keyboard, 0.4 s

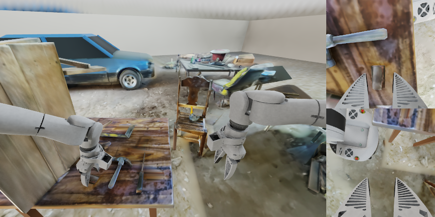R 261 521 371, 0 100 0, -18 -1 98, 71. L -357 631 401, -25 97 6, -23 0 -97, 71. Base. Camera 667, 0 50 87, 100 0 0

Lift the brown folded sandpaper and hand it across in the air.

L> d1 f4 z2
